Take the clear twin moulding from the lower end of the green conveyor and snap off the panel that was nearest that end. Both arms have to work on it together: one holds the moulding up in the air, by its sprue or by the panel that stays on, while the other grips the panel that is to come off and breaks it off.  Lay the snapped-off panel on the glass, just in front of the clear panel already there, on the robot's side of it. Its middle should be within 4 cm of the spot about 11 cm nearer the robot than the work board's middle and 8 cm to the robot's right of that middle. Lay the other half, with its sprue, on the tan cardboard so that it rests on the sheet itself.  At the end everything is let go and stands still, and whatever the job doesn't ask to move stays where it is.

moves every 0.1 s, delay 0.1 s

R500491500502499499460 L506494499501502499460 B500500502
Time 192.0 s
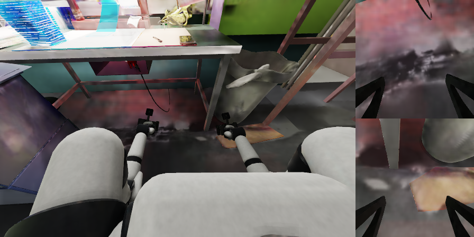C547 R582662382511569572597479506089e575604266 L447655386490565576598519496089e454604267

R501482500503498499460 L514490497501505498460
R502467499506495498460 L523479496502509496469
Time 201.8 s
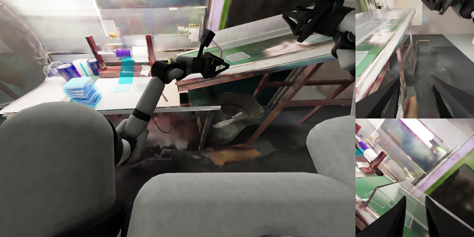C547 R587506376453486587567430525028e609575268 L547545368598504518518500402044e454582295

Re496497498 Le501496495
Re496497498 Le502496495
B505502499
B509503498
B514505498
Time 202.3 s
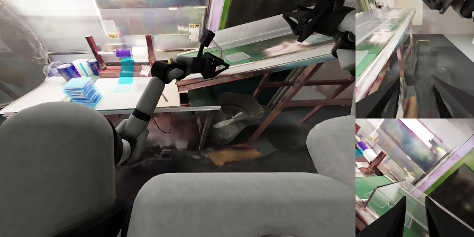C547 R587506376453486587567430525028e609575268 L547545368598504518518500402044e454582295

B517507499
B518508499
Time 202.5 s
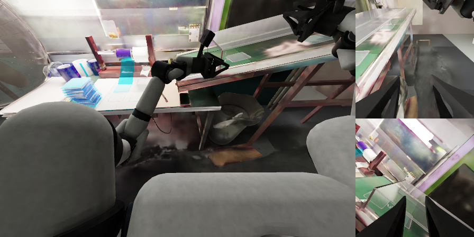C547 R587506376453486587567430525028e609575268 L547545368598504518518500402044e454582295

B518508498
B518508498
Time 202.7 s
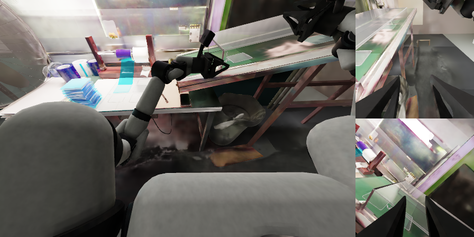C547 R587506376453486587567430525028e609575268 L547545368598504518518500402044e455582295

B518508498
B518508498
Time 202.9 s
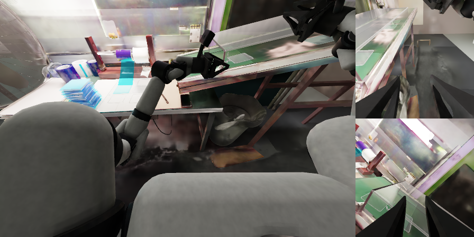C547 R587506376453486587567430525028e609575268 L547545368598504518518500402044e454582295

B518508498
B518508498
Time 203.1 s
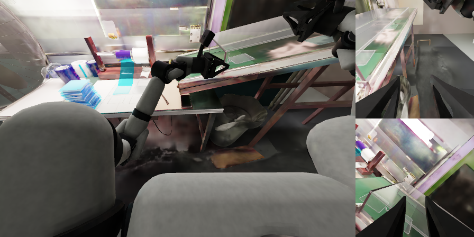C547 R587506376453486587567430525028e609575268 L547545368598504518518500402044e454582295

B518508498
B518507498
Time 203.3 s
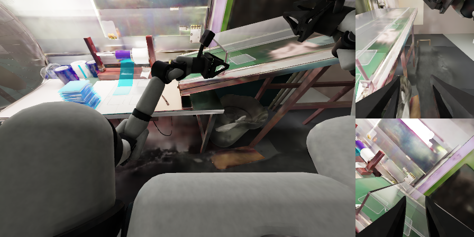C547 R587506376453486587567430525028e609575268 L547545368598504518518500402044e454582295

B518507498
B518507498
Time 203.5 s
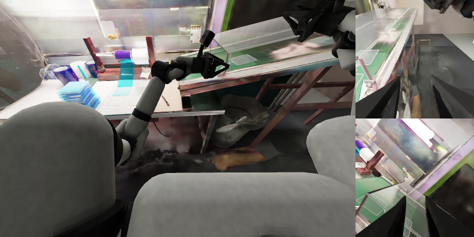C547 R587506376453486587567430525028e609575268 L547545368598504518518500402044e454582295

B518508498
B518508498
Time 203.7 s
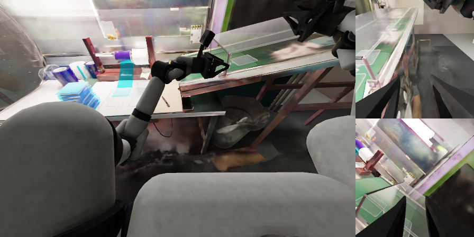C547 R587506376453486587567430525028e609575268 L547545368598504518518500402044e454582295

B518508498
B518508497
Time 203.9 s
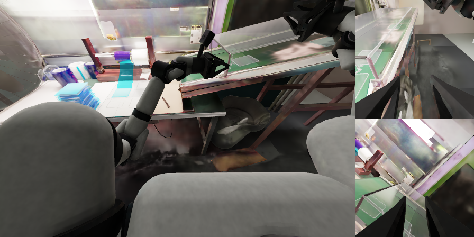C547 R587506376453486587567430525028e609575268 L547545368598504518518500402044e454582295

B518508498
B518508498
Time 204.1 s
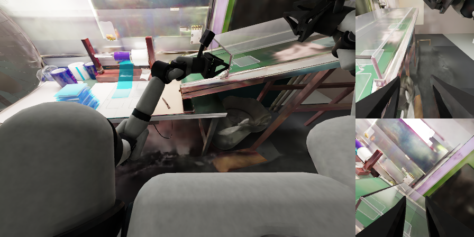C547 R587506376453486587567430525028e609575268 L547545368598504518518500402044e454582295

B518508498
B518508498
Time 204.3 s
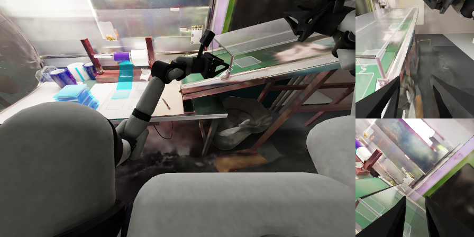C547 R587506376453486587567430525028e609575268 L547545368598504518518500402044e454582295

B518508497
B518508497
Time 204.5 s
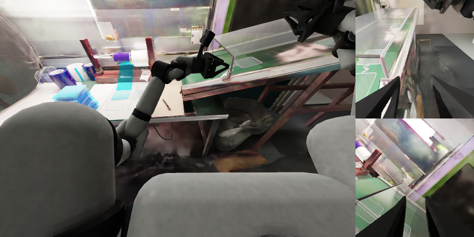C547 R587506376453486587567430525028e609575268 L547545368598504518518500402044e454582295

B518508498
B518508498
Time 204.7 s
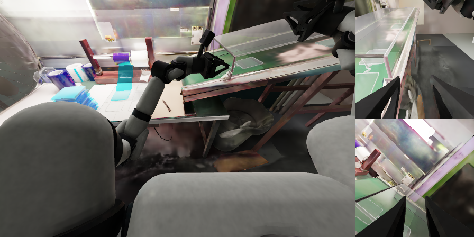C547 R587506376453486587567430525028e609575268 L547545368598504518518500402044e454582295

B518508498
B518507498
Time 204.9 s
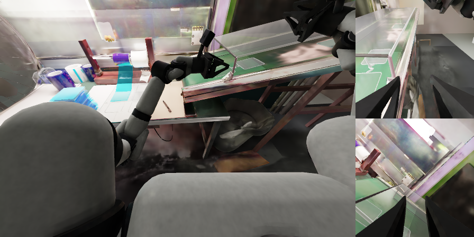C547 R587506376453486587567430525028e609575268 L547545368598504518518500402044e454582295

B518507498
B518507498
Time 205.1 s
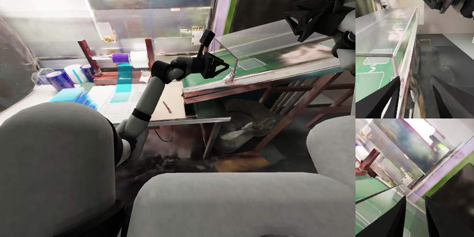C547 R587506376453486587567430525028e609575268 L547545368598504518518500402044e454582295

B518508498
B518508498
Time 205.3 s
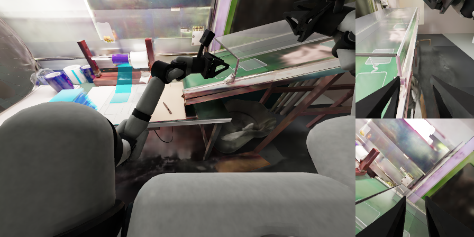C547 R587506376453486587567430525028e609575268 L547545368598504518518500402044e454582295

B518508498
B518508498
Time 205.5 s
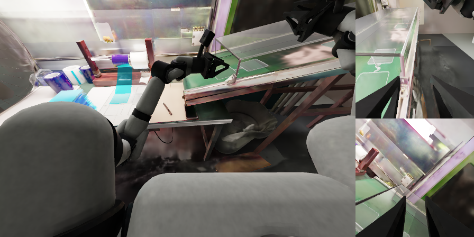C547 R587506376453486587567430525028e609575268 L547545368598504518518500402044e454582295

B517508497
B517508497
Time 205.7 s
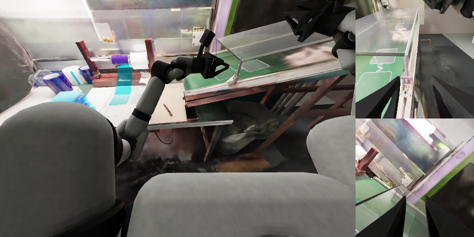C547 R587506376453486587567430525028e609575268 L547545368598504518518500402044e454582295

B518508498
B518508498
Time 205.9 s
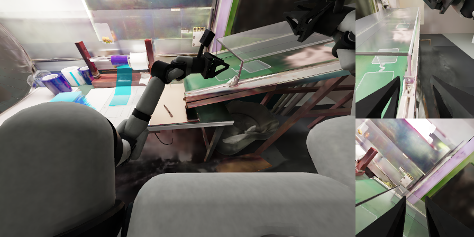C547 R587506376453486587567430525028e609575268 L547545368598504518518500402044e454582295

B518508498
B518508498
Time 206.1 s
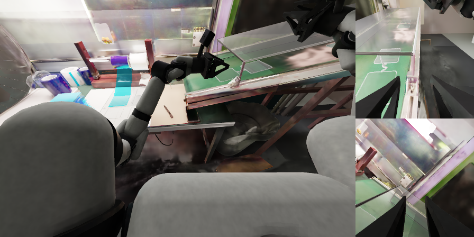C547 R587506376453486587567430525028e609575268 L547545368598504518518500402044e454582295

B518508498
B518508498
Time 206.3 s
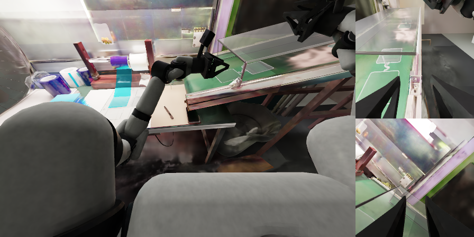C547 R587506376453486587567430525028e609575268 L547545368598504518518500402044e454582295

B518508498
B518508498
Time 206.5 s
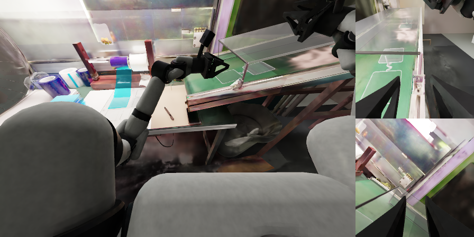C547 R587506376453486587567430525028e609575268 L547545368598504518518500402044e454582295

B518507497
B518507497
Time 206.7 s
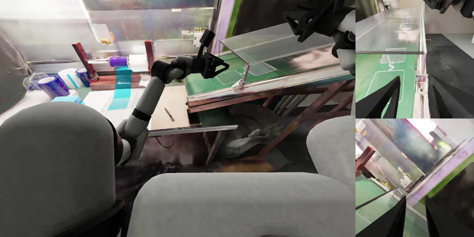C547 R587506376453486587567430525028e609575268 L547545368598504518518500402044e455582295

B518508498
B518508498
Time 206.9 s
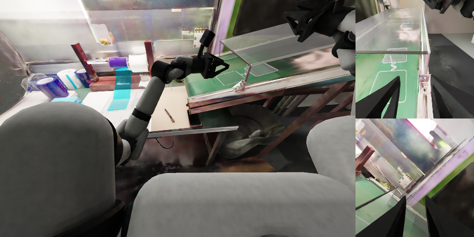C547 R587506376453486587567430525028e609575268 L547545368598504518518500402044e454582295

B518508498
B518508498
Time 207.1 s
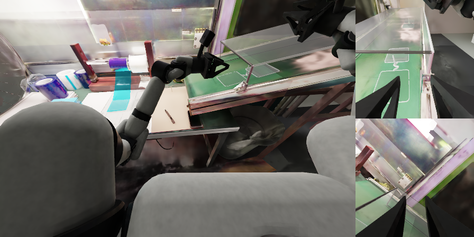C547 R587506376453486587567430525028e609575268 L547545368598504518518500402044e454582295

B518508498
B518508498
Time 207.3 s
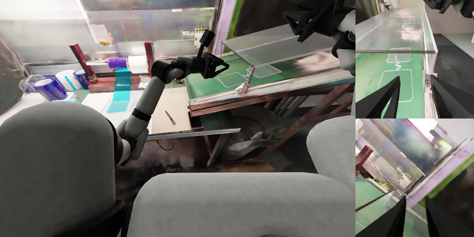C547 R587506376453486587567430525028e609575268 L547545368598504518518500402044e454582295

B518508497
B518508497
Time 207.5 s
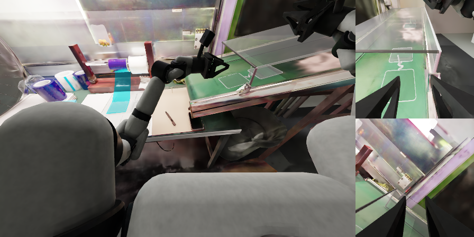C547 R587506376453486587567430525028e609575268 L547545368598504518518500402044e454582295

B518508498
B518508498
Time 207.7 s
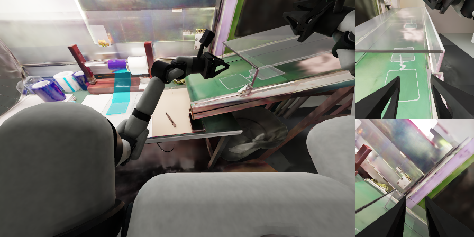C547 R587506376453486587567430525028e609575268 L547545368598504518518500402044e454582295

B518508498
B518508498
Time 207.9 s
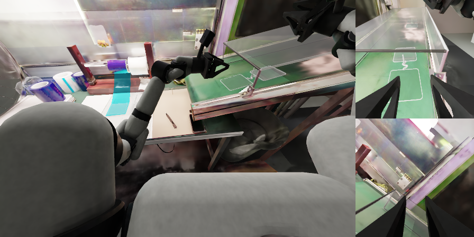C547 R587506376453486587567430525028e609575268 L547545368598504518518500402044e454582295

B518507498
B518507498
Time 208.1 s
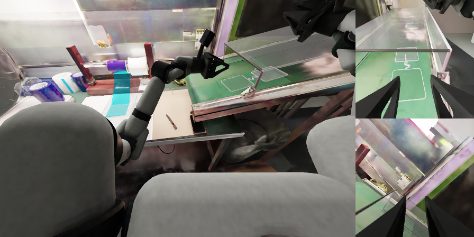C547 R587506376453486587567430525028e609575268 L547545368598504518518500402044e455582295

B518508498
B518508498
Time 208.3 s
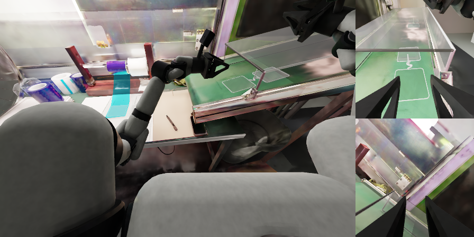C547 R587506376453486587567430525028e609575268 L547545368598504518518500402044e454582295

B518508498
B517508498
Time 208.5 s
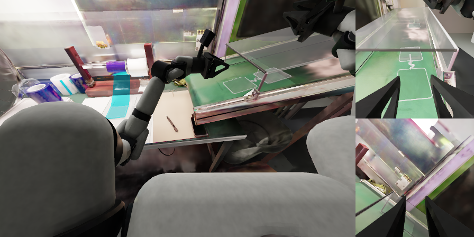C547 R587506376453486587567430525028e609575268 L547545368598504518518500402044e454582295

B517508498
B513506498
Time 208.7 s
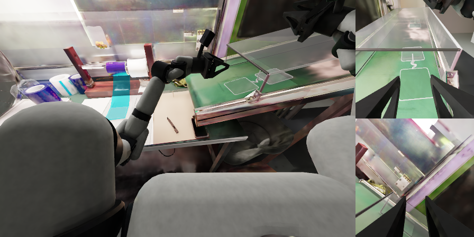C547 R587506376453486587567430525028e609575268 L547545368598504518518500402044e454582295

B509504499
B505502499
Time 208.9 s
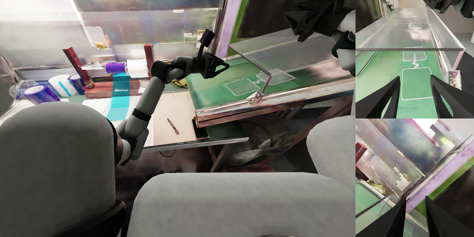C547 R587506376453486587567430525028e609575268 L547545368598504518518500402044e455582294

hold
hold
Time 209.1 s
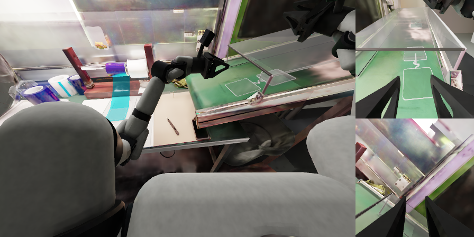C547 R587506376453486587567430525028e609575268 L547545368598504518518500402044e454582295

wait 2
L508503501
L516506501500499499500
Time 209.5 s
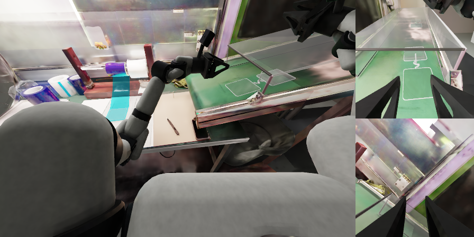C547 R587506376453486587567430525028e609575268 L547545368598505519519500402044e455582295

L532512502500498497500
L542513502501498495500
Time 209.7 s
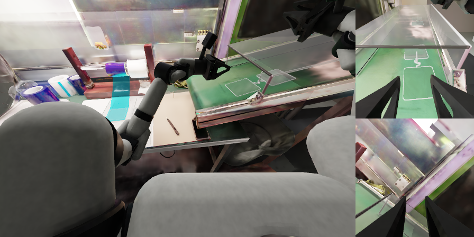C547 R587506376453486587567430525028e609575268 L553548369598504520520501402044e458583295

L553519504500498495500
L558519507500497494500
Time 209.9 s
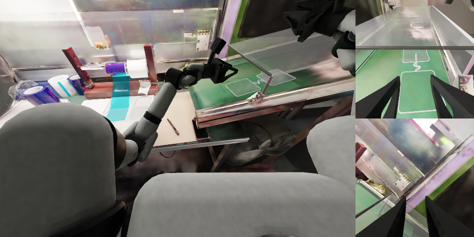C547 R587506376453486587567430525028e609575268 L563553370598502522522500402044e465584295

L560512506500498495500
L558506507500499496500
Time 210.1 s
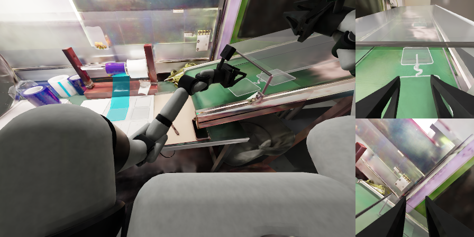C547 R587506376453486587567430525028e609575268 L575558371597499524524499403044e473584296

L546498508501499496500
L538495505
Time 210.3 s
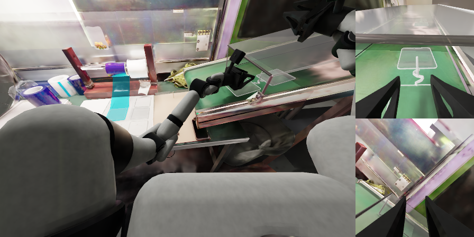C547 R587506376453486587567430525028e609575268 L585560374597498524524497403044e480583297

L528493505
L524493503
